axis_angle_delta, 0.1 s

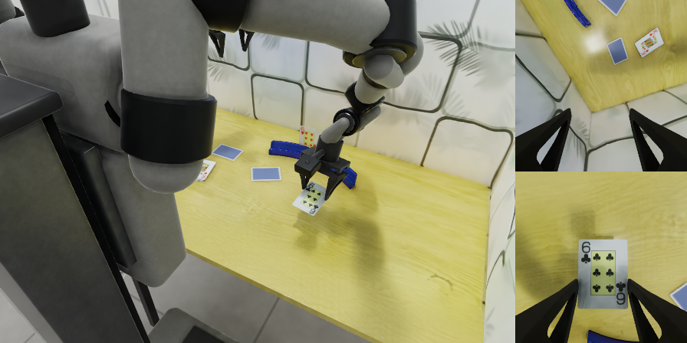R 349 -212 86, -28 6 -96, 18 98 1, 60. L 555 140 303, 1 0 -100, -91 43 -1, 75. Camera -262 -383 644, 68 37 -63, 48 -88 0

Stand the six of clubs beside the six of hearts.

right position: 2.1 -0.1 1.2; rotation: -0.20 -0.98 -0.06 8.6; gripper: 5.3
left position: 0.0 0.0 0.0; gripper: 7.6
